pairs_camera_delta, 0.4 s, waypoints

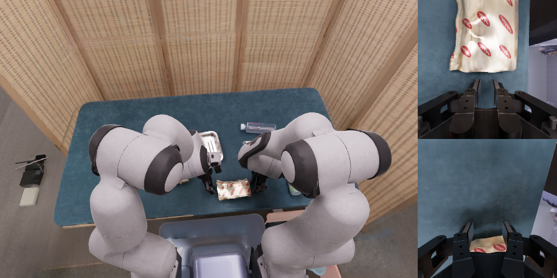R 206 214 1169, -20 70 68, 9 71 -70, 42. L 12 227 1166, 28 75 60, 9 60 -80, 18. Camera 1130, -1 -54 -84

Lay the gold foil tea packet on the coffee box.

R: position x=-18 y=-3 z=+5 rotation rx=-0.1 ry=-0.5 rz=+0.1 grip=-1 | L: position x=+17 y=-3 z=+3 rotation rx=+0.1 ry=+0.1 rz=-0.2
